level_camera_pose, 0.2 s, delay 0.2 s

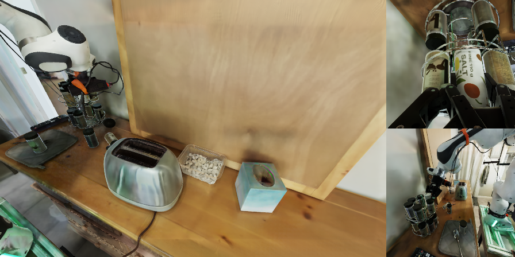R -523 330 721, -44 78 45, -72 0 -70, 41. Camera 542, 4 58 82, 100 -7 0
R369583430456578545428500430041

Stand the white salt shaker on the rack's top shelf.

R369586429456578545428500430002
